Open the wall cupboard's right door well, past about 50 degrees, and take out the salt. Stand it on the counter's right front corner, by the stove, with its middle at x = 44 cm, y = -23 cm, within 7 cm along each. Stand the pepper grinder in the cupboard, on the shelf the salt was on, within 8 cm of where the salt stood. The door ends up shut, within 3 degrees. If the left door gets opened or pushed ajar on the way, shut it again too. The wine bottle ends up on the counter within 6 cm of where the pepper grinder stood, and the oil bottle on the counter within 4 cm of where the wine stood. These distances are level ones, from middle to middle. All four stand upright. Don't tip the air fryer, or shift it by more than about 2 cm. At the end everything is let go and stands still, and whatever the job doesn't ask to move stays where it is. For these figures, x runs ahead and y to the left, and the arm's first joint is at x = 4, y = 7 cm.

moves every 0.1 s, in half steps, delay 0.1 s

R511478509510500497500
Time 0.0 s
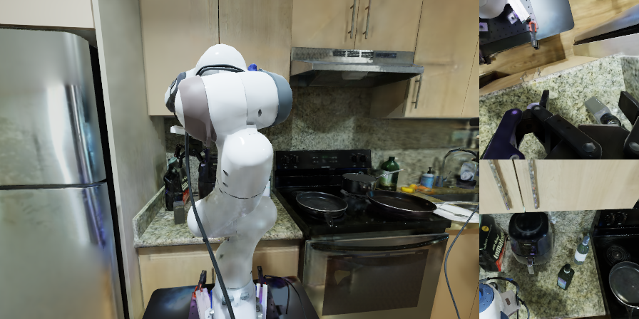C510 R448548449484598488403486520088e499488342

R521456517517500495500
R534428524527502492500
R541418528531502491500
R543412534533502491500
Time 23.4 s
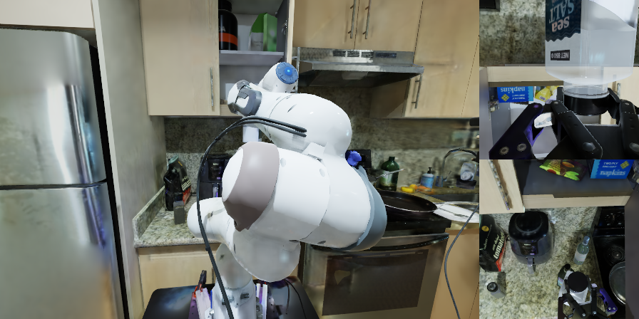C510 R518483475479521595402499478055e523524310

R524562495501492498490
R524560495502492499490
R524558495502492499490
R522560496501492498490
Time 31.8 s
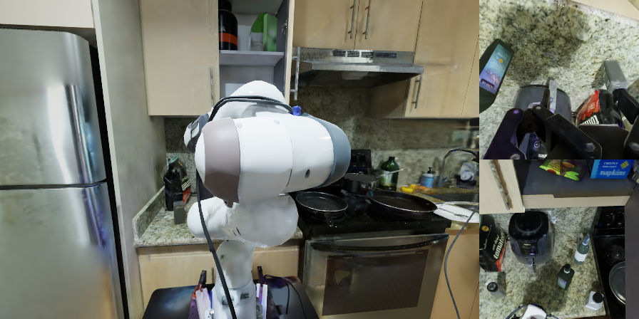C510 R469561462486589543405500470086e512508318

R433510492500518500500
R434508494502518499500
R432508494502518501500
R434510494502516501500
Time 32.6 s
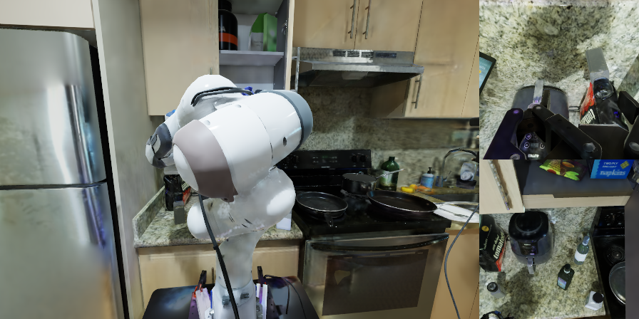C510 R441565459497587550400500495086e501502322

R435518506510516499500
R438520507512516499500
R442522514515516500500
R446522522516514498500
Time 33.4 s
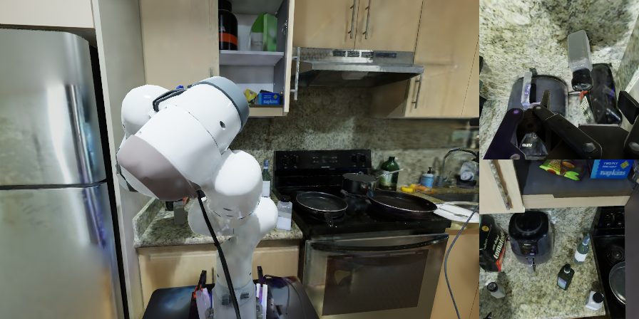C510 R420572464507575565401500511086e480502325

R487516520513506496500
R492512517510504499500
R496512514510502499500
R500512515510500497500
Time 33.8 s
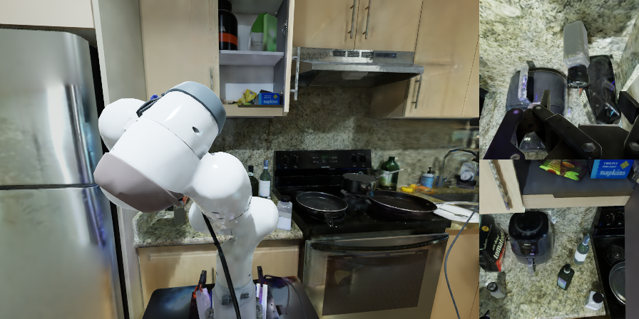C510 R417575467509570571401500513086e473505324

R501512512508502498500
R501510512508502500500
R499508513508500500500
R501508510506500498500
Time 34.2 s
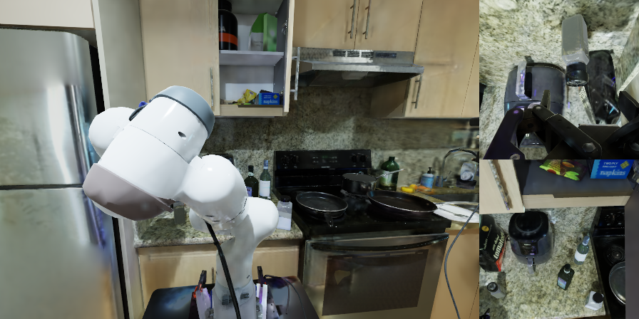C510 R416577469509565575401500512086e469507324

R504506505
R503502503
hold
R502502501
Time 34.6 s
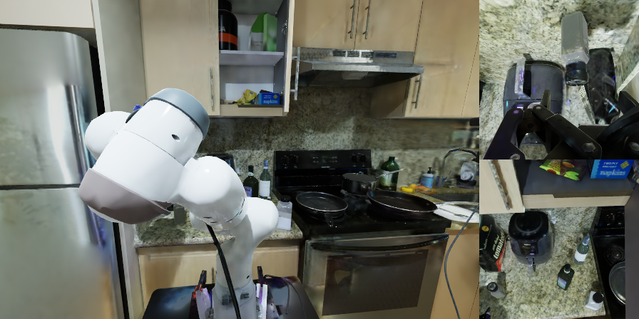C510 R417577470510565576401500513086e467508323

R502502501
R504502501
R502502501
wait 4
R502512516514500498500
R502524530526500497500
R506536544534502495500
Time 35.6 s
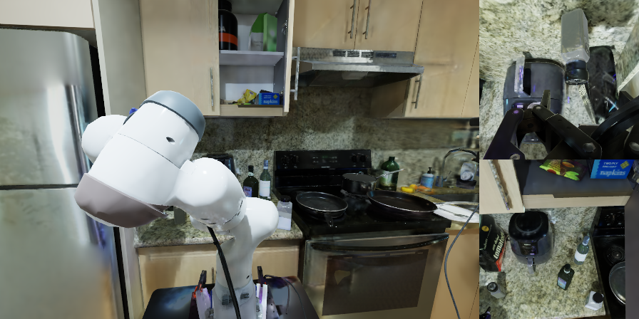C510 R417580473511557581401500513086e462514322

R502534543534500496500
R497532542532500497500
R501534541534500496500
R503530547528500496500
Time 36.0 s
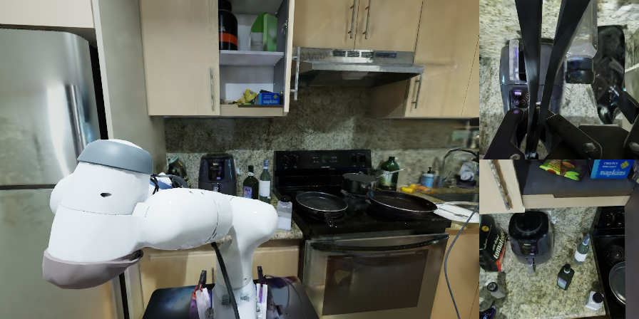C510 R418587482513536593401501513086e445535321

R500528552524500497500
R501522556515500500495
R500516552508500500495
R501508533
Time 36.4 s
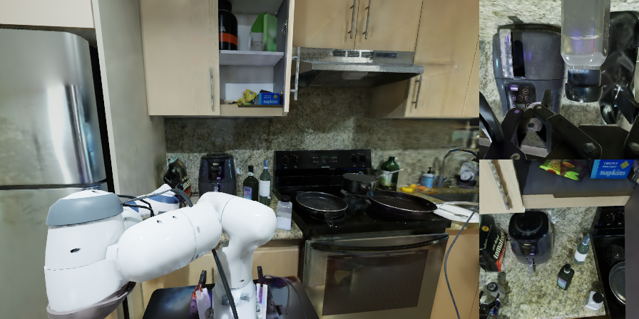C510 R419592493514523596401501514081e434554326

R501502525502498501500
R502504520
R503504524
R498500515500500500460
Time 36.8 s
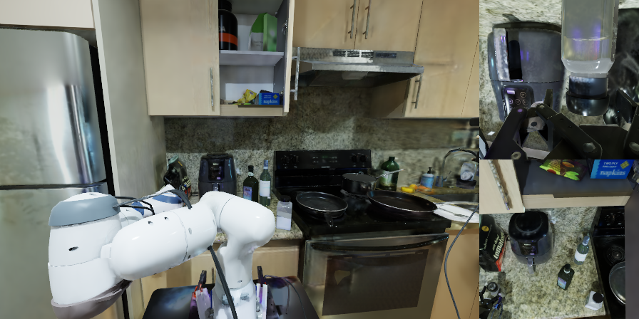C510 R420594498513522597401501513081e430556331

R495498504500500500460
R496496495500500500460
R501496496501500502460
R501496498501500502460
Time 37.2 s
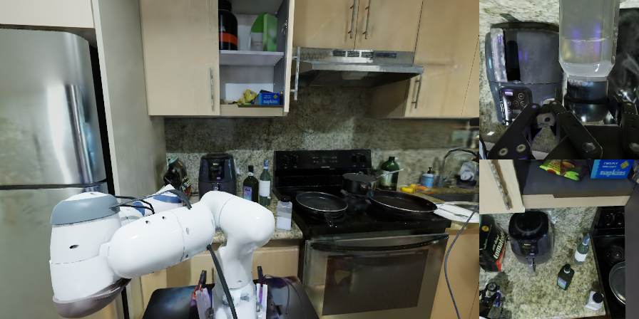C510 R419594499513523597401501513053e429557332

R499496498500500500460
R498488499500500500460
R500476500500500500460
R502474499
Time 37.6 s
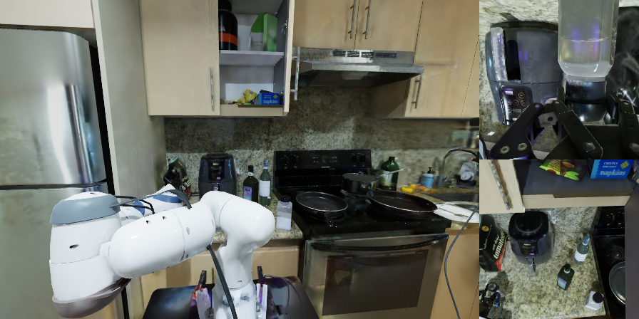C510 R419592499513522597401500513053e429556332

R502478499
R499488498
R500494500
hold
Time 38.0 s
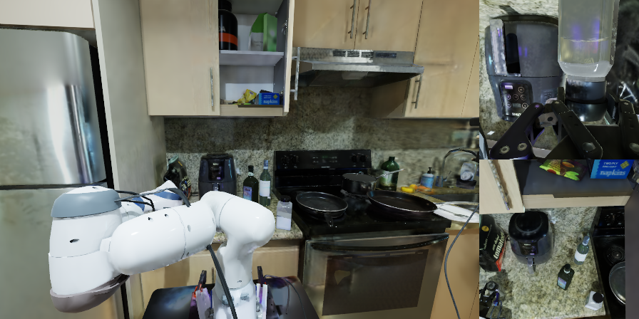C510 R419589499513523597401501513053e429553332

hold
R502478499
R504456501
R513428501
R519416503
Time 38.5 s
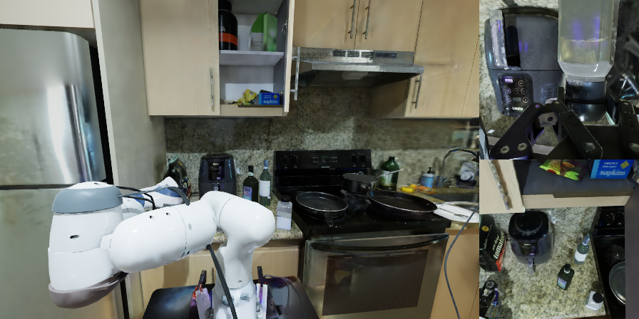C510 R420581499513522597401500513053e431548332

R530402504
R535398507
R543396506
R546398508
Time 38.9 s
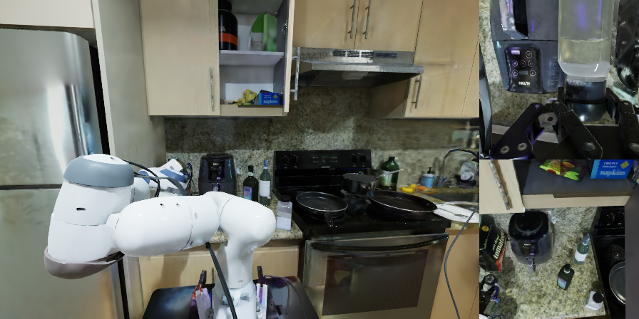C510 R428559501513522597401500514053e435534332

R548400509
R550402509
R553404510
R553404510
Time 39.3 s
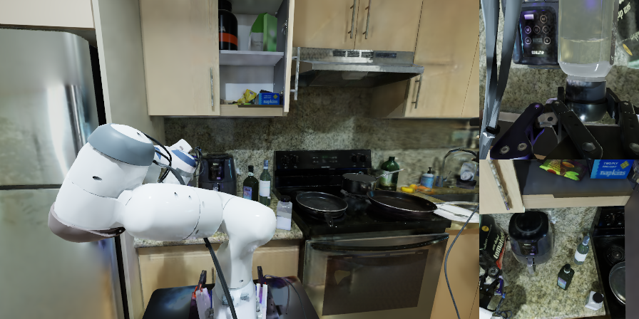C510 R439538503513522597401500514053e443520333

R555404509
R555402511
R555404511
R555404511
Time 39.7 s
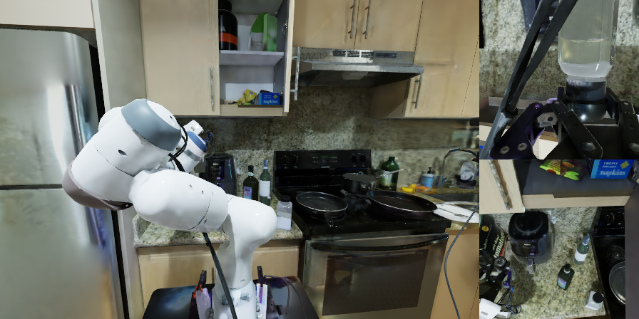C510 R452518506513522597401500513053e453508335

R555404511500496500490
R553404512
R556404513498494501490
R556402513
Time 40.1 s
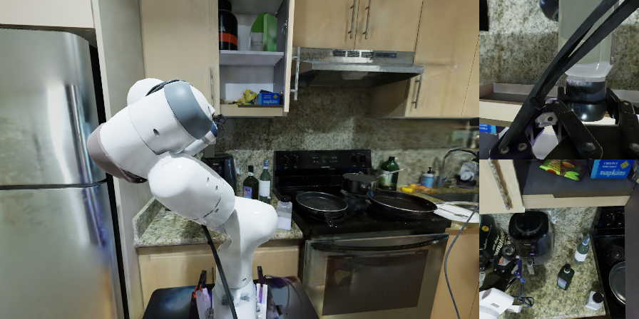C510 R464498508511522597401500512053e466498337

R555402511500492500490
R553402512500490500490
R549408513500482500490
R548412514500476500490
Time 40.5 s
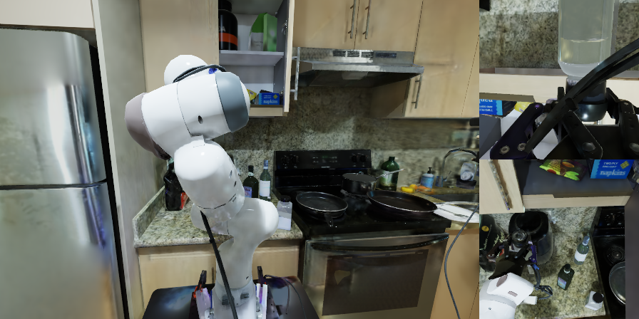C510 R477478511504523597400500504053e484491340

R549412517500478500490
R554406520498482501490
R552396521500486500490
R554400522500488500490
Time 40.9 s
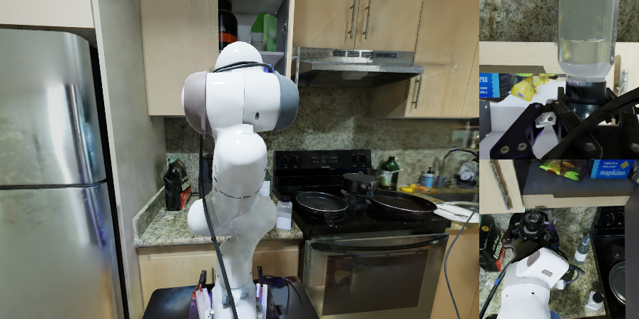C510 R488459515491523597400500491053e504487347

R555402526500492500490
R553400526
R550400536501494502490
R548404545
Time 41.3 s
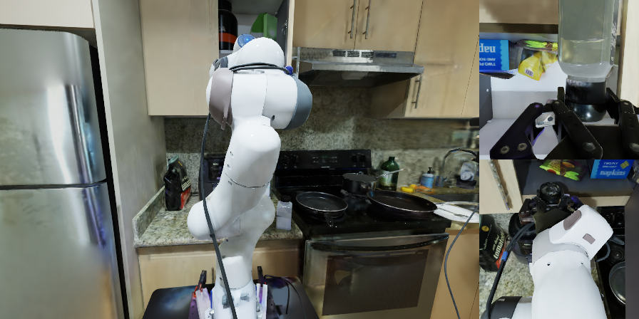C510 R500440521487523597401500487053e511484358

R539420556500494500490
R527434557
R513454561
R507464562
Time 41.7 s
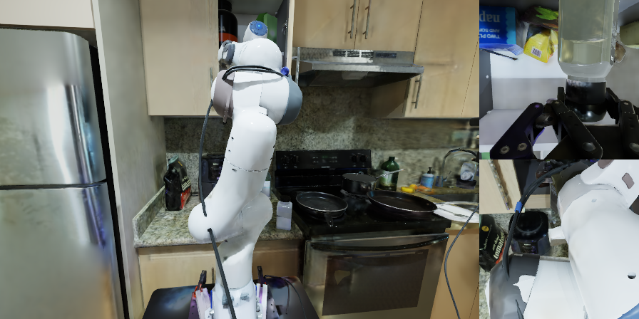C510 R507427533485524596401500485053e510482375

R498478565
R494484566
R491492563
R491494557
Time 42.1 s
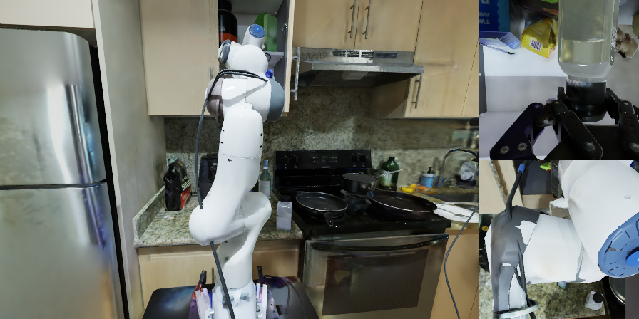C510 R505426547485524596401500485053e504482389

R494494537
R499498525
R500502521
R500506523
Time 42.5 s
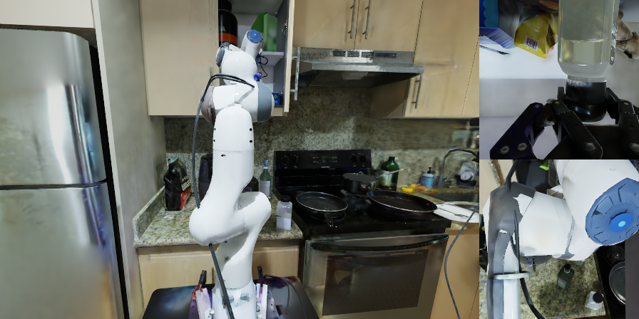C510 R504427554485524596401500484053e499483398

R497502519
R498496509
R501498504
R501504504
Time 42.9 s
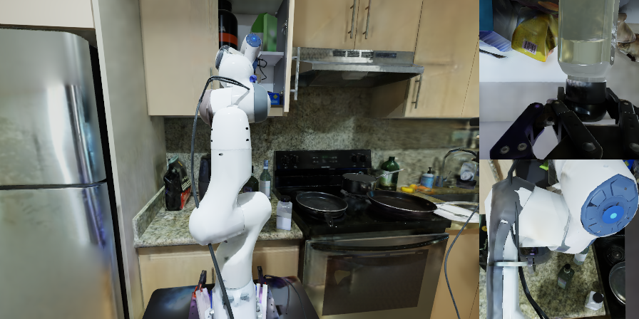C510 R503429558485524596401500484053e497484401

R501508504
R501508504
R498506501
R500504500
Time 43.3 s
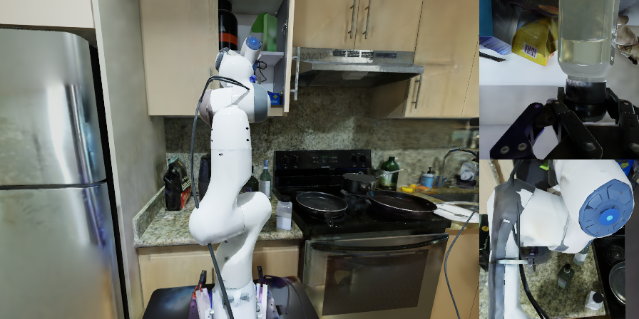C510 R504430559485523596401500485053e497484400

hold
hold
hold
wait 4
R500504500500498500526
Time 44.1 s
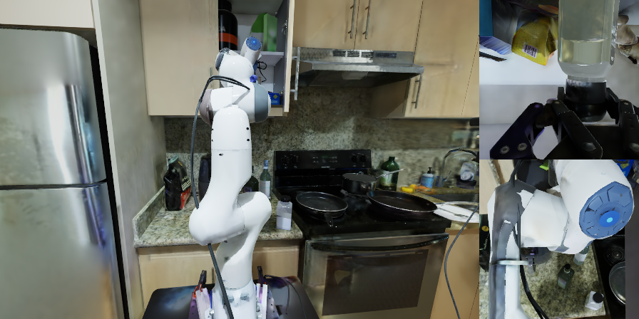C510 R504430558485523596401500485053e497484400

R500504500500498500526
R500504500500500500526
R502496499502500499519
R503490472500500500510
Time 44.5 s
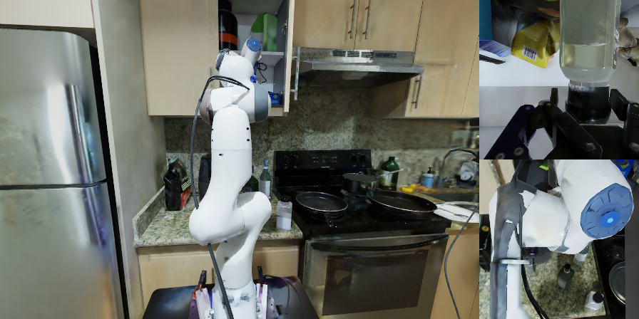C510 R503431559485523596401500484078e499483398

R509490450
R511490428
R511496430
R509498435
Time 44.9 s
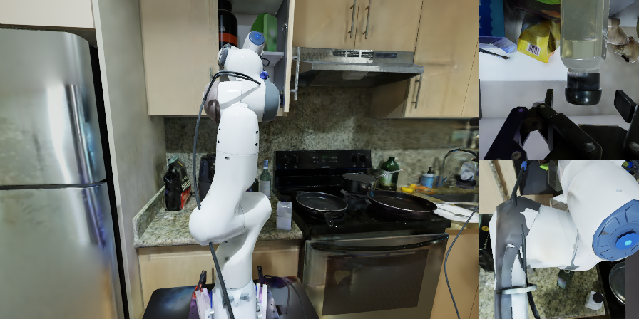C510 R506429546484523596401500484079e504482387

R511498435500502500500
R512498432
R511500430500504500500
R512502432
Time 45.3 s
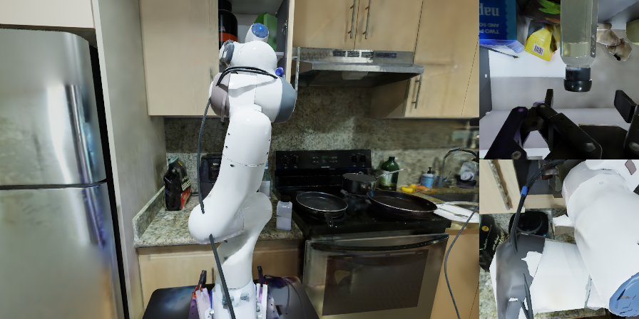C510 R508428532485523596401500485079e510482373

R512504432
R512506432
R512506432498504501500
R512506432
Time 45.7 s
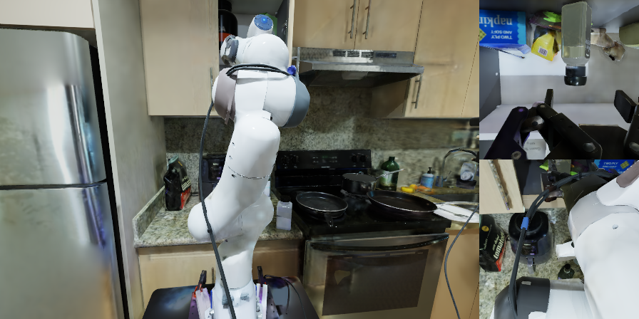C510 R511428517487523596401500486079e513484360

R512506432
R512506432500504500500
R512508432
R511510435498504499493
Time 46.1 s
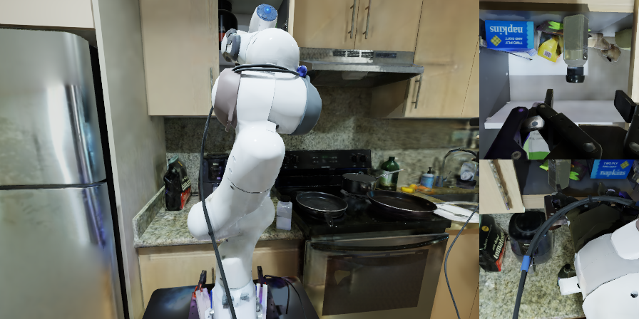C510 R513429503489524597401500489079e514488348

R514510434498504501493
R514508434498504501491
R512510432
R514512434498504501492
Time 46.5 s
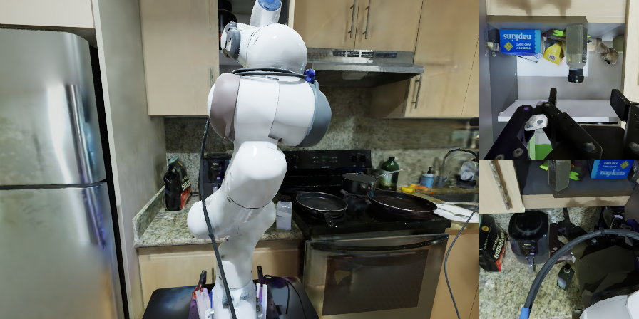C510 R516430488491525596400500491068e514494337

R514512434500504500495
R515512435498504499491
R517510435498502501495
R519508434498502501490
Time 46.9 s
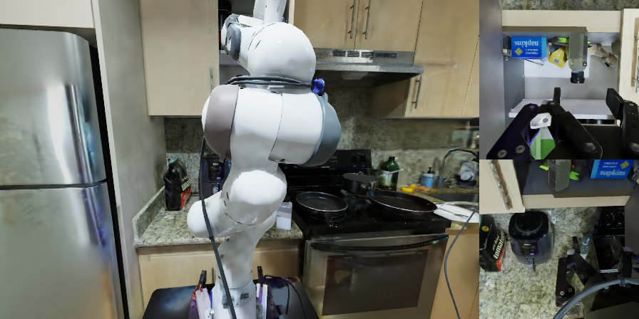C510 R519432474493526596400500493058e513500327

R519512434498502501494
R522514438498500499490
R524510437498500499494
R526510439496498499488
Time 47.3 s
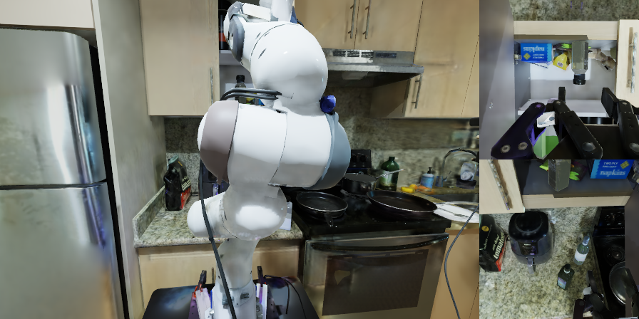C510 R523434460494527596400500494046e513507319

R531512439496498499492
R536510442494496502490
R539510445494496500495
R542508451494492500500
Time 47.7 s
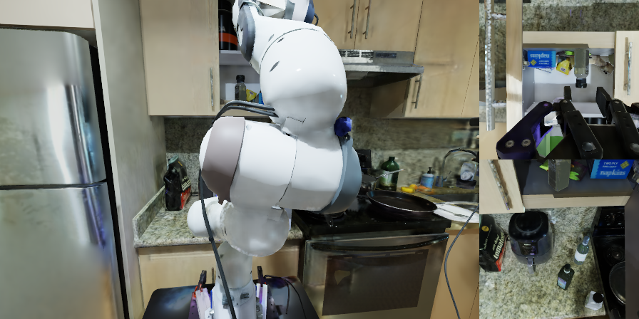C510 R530436447493532595400500492034e516513315

R548510455494488500500
R556514463494482500500
R558512471496480499500
R562514484498476501500
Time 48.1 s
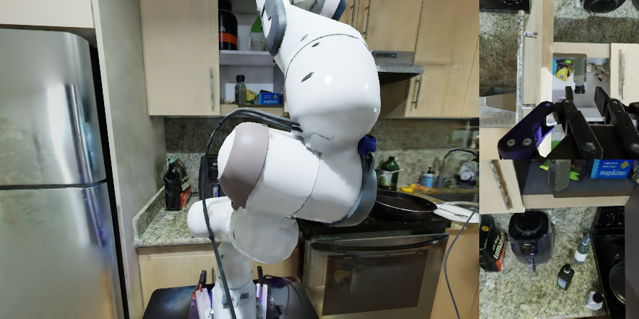C510 R541439439483536592402500482034e524516316

R563516495501472502500
R564518507502468501500
R563516516505466503500
R559516525507466504500
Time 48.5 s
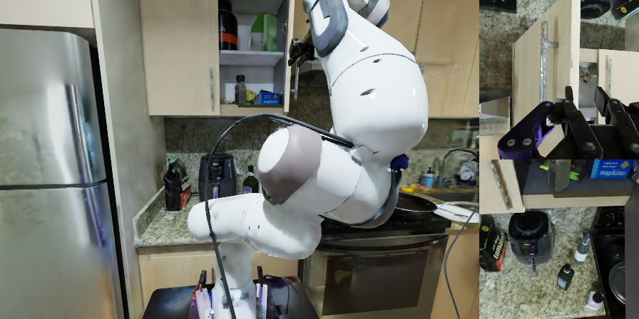C510 R554443440463534586408500461034e538518323

R556518530507466504500
R545518541507466504500
R532514547507468504500
R518508534503482503500
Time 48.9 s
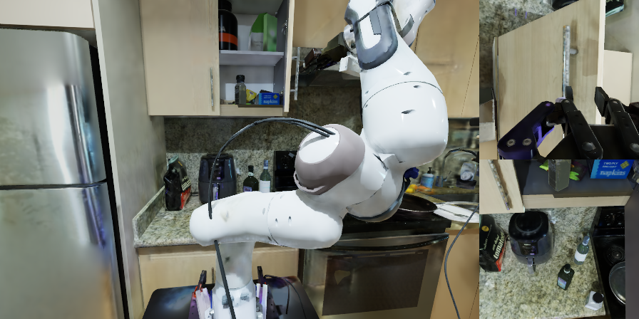C510 R564447448442528576421500439034e551520334

R502504529501490502500
R493502525502494499500
R489504534502492501500
R495504533503494503500
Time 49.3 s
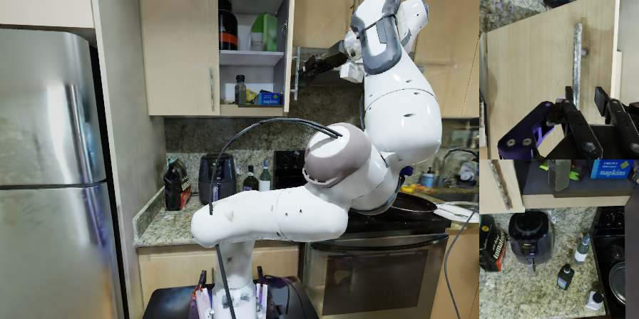C510 R563448454437527573425500434034e556520340

R498502515
R496500509
R493502510
R490502517
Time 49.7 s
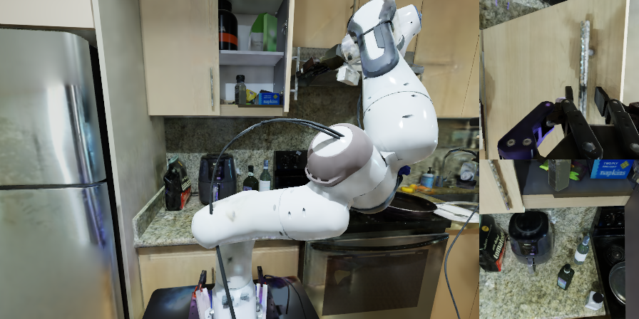C510 R562449456436526572425500433034e557521342

R492500517500498500500
R492500515
R494500514
R498500509501500502466
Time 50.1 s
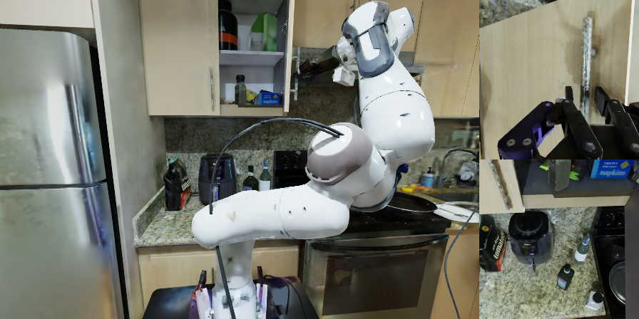C510 R560449459435526571426500433034e558520343

R502500506501500502466
R501500504500500500469
R501500502500500500479
R504500507500502500488
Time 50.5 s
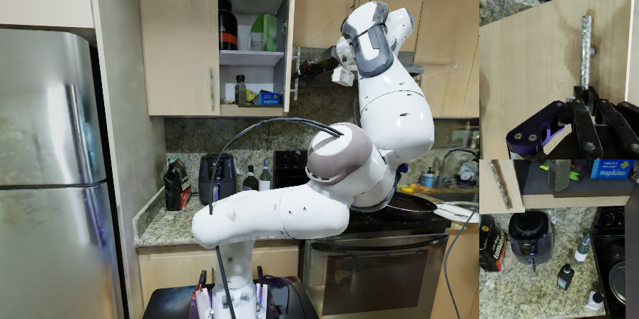C510 R559449458435526571426500432013e558520343

R504500507500502500487
R504500507500500500487
R504500507
R504500507
R502500508
R502500508
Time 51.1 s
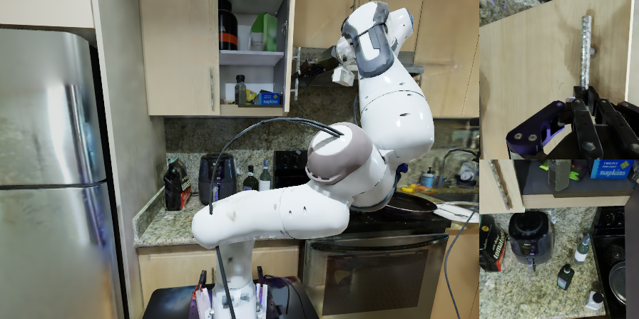C510 R559449458435526571427500432013e557520342

R502500508
R486500510500504500490
R470500513500508500490
R447500519500512500490
R436500522500512500490
R433500527501512502490
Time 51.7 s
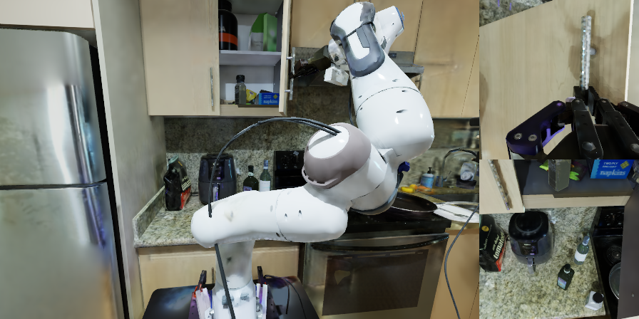C510 R551449460440527575422500437013e554520337

R435500529502512501490
R438500532502512501490
R439500534500512500490
R439500536500512500490
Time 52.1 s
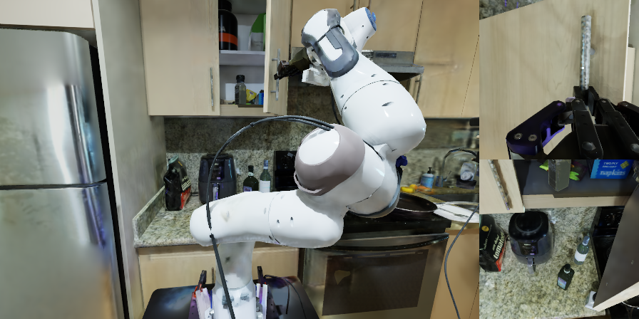C510 R537449465446526580417500444013e549519332

R443500539500514500490
R445500541502514501490
R447500542502514499490
R449500546500514500490
